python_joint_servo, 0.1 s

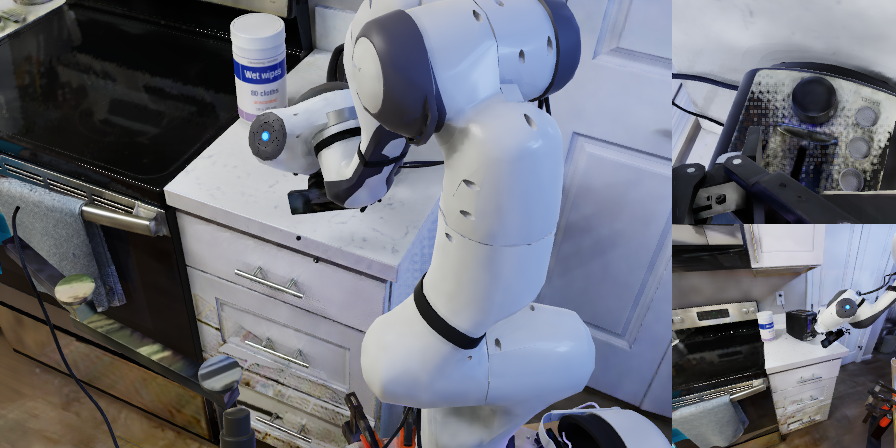R joints -5 5 18 -137 -91 141 105, 584 38 60, 61 -49 -62, 36 87 -33, 88. Camera -460 228 840, 74 -11 -66, -14 -99 1
arm.servo_j([-0.088, 0.094, 0.321, -2.383, -1.589, 2.469, 1.835])
arm.gripper.move(0.088)

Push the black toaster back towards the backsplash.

arm.servo_j([-0.112, 0.114, 0.297, -2.313, -1.581, 2.478, 1.762])
